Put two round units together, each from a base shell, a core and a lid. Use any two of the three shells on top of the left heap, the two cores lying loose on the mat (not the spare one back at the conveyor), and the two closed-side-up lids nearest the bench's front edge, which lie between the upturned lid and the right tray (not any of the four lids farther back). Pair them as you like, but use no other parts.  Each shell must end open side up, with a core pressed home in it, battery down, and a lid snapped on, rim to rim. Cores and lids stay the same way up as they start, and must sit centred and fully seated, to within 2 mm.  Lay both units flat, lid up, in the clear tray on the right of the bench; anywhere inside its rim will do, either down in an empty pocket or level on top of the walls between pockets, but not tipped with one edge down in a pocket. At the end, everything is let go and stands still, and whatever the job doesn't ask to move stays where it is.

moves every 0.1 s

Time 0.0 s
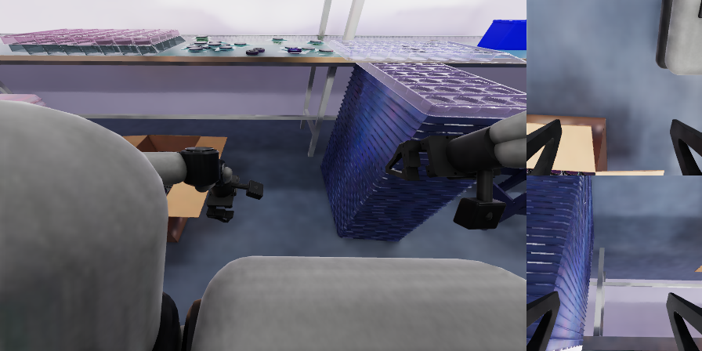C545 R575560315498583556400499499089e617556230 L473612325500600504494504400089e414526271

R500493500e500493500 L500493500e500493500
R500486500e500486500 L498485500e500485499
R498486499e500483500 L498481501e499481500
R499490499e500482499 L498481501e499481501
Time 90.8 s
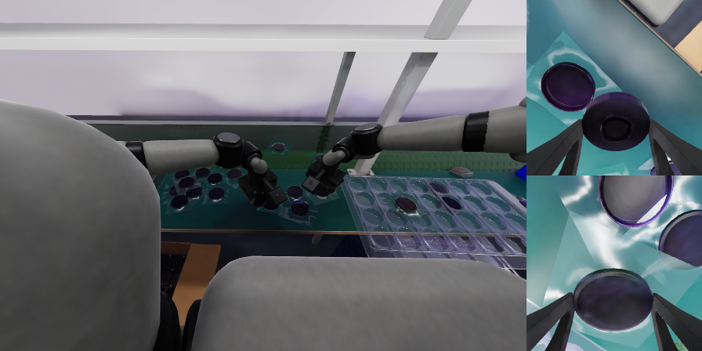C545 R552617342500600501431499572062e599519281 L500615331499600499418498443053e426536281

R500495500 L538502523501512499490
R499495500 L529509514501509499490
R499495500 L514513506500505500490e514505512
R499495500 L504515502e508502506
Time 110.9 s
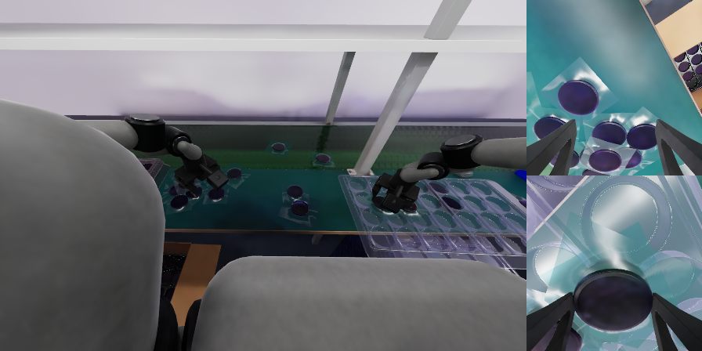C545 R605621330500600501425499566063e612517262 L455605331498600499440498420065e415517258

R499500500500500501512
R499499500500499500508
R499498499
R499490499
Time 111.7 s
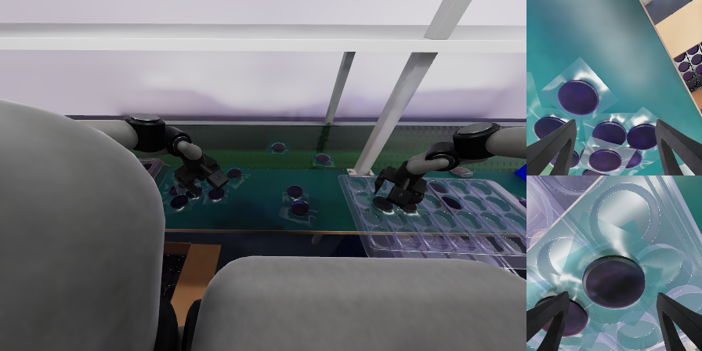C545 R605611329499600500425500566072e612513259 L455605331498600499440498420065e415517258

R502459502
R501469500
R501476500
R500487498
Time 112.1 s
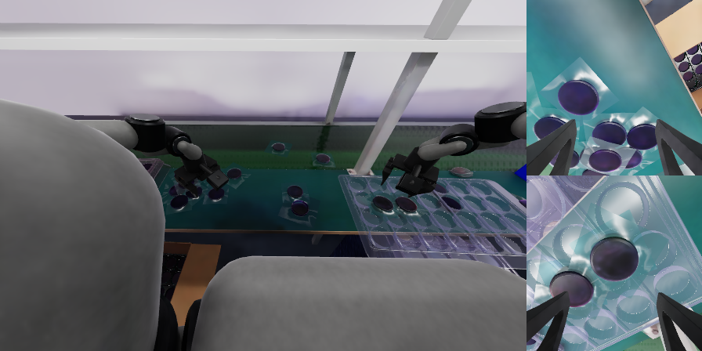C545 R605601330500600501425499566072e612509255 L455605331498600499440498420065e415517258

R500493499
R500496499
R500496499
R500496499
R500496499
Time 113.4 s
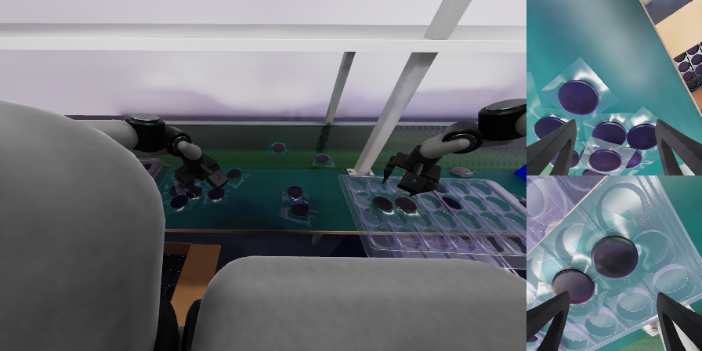C545 R605600330500600500425499566072e612508255 L455605331498600499440498420065e415517258

hold
hold
hold
hold
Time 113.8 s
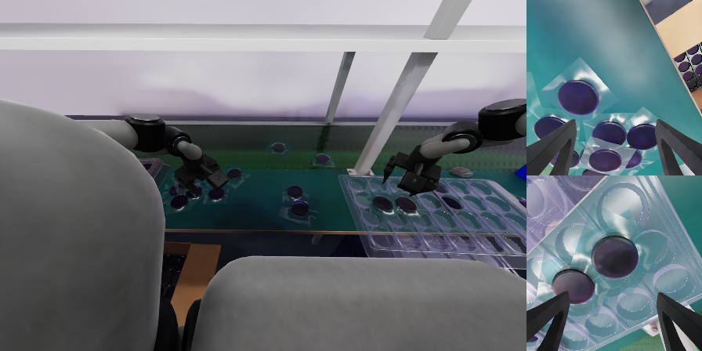C545 R605600330500600500425499566072e612508255 L455605331498600499440498420065e415517258

hold
hold
hold
hold
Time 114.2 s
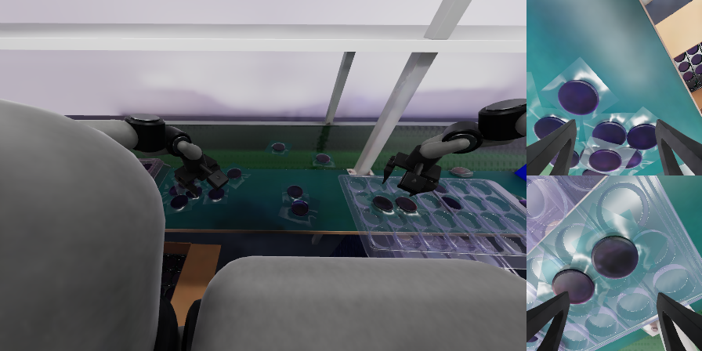C545 R605600330500600500425499566072e612508255 L455605331498600499440498420065e415517258

done
